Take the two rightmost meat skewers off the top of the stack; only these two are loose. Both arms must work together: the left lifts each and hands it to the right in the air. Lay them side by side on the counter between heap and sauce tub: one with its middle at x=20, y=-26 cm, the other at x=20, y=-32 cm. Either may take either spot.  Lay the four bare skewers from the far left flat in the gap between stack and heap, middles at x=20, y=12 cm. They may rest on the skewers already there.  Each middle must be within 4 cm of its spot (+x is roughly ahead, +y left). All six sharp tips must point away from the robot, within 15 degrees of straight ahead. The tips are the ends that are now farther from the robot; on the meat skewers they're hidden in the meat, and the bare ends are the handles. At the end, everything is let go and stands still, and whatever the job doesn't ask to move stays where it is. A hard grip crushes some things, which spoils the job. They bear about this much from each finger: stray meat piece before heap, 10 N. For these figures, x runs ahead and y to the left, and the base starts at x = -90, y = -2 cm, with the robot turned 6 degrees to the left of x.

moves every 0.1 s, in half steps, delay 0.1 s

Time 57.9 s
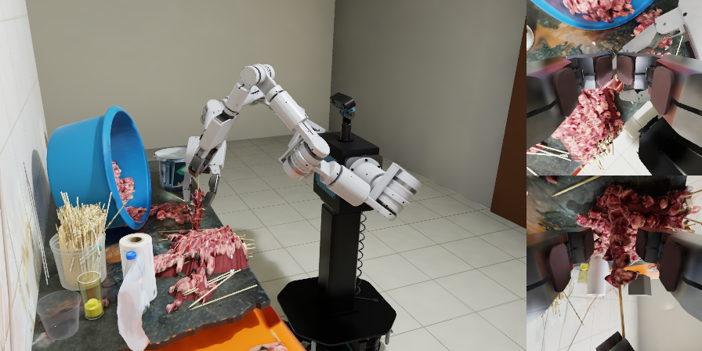C520 R436679666491570429599501488068e499594808 L435648661451585521539500592014e543611619 E500526

R499506496500500500505
R499506496
R501506496
R501506496
R501504498
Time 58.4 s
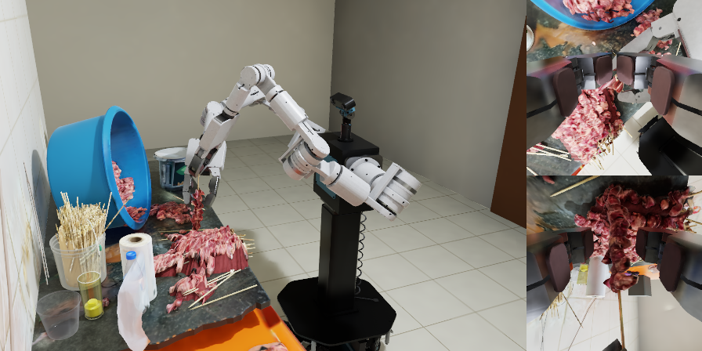C520 R436681665491570429599501488072e498595807 L435648661451585521539500592014e543611619 E500526

R501504498
R499504496
R501506496500500500505
R501504498
R499502498
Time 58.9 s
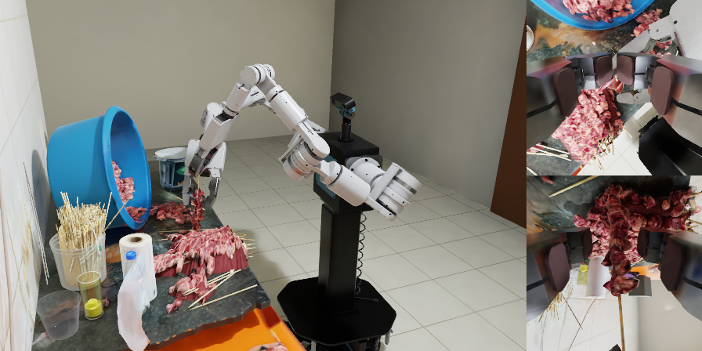C520 R436682664491570429599501487069e498595806 L435648661451585521539500592014e543611619 E500526

R499504498
R501506496500500500505
R501506496
R501504498
hold
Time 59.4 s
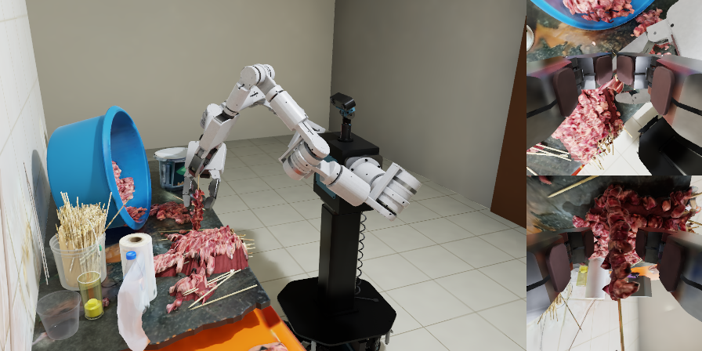C520 R436683664491570429599500488070e498596806 L435648661451585521539500592014e543611619 E500526

hold
R500500500500500500460
R501500498500500500460
R501500498500500500487
R500500500500500500490
